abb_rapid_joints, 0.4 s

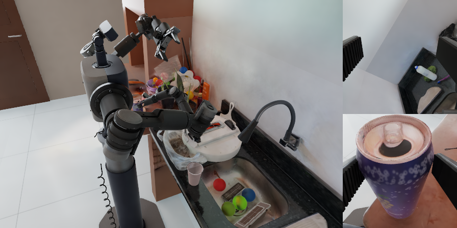R joints -25 102 6 -69 109 55 -60, 196 247 121, -48 68 -56, 82 58 1, 65. L joints -34 88 -12 -98 -111 13 42, 239 -235 627, -14 -98 -11, -53 17 -83, 72. Camera -67 -994 902, 31 77 -56, 93 -37 0
T_ROB_R: MoveAbsJ [-24.8,102.5,5.6,-69.3,109.3,54.6,-59.9], vmax, fine, tool0;
T_ROB_R: g_MoveTo 65.0;
T_ROB_L: MoveAbsJ [-33.6,87.7,-11.6,-98.5,-110.5,12.9,41.7], vmax, fine, tool0;
T_ROB_L: g_MoveTo 72.3;

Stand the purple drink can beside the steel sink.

T_ROB_R: MoveAbsJ [-23.3,102.4,7.3,-70.2,109.4,55.8,-58.2], vmax, fine, tool0;
T_ROB_R: g_MoveTo 62.2;
T_ROB_L: MoveAbsJ [-33.0,87.6,-11.3,-98.4,-110.2,12.6,42.2], vmax, fine, tool0;
T_ROB_L: g_MoveTo 74.8;
